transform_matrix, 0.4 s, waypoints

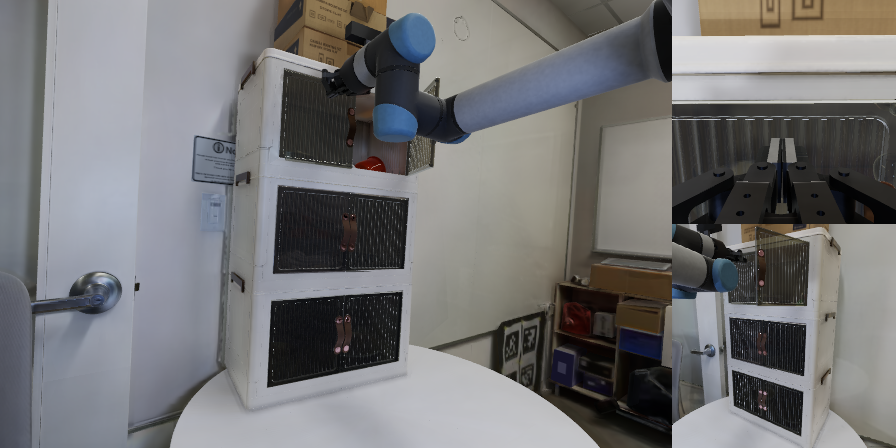R 826 116 752, 99 -10 -1, -10 -99 0, 1. Camera 148 546 456, 83 -56 -2, -56 -83 6
matrix: 0.005 -0.101 0.995 0.826 -0.004 -0.995 -0.101 0.116 1.000 -0.003 -0.005 0.752; gripper: 0.001

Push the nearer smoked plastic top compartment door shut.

matrix: 0.003 -0.101 0.995 0.829 -0.003 -0.995 -0.101 0.114 1.000 -0.003 -0.004 0.752; gripper: 0.000
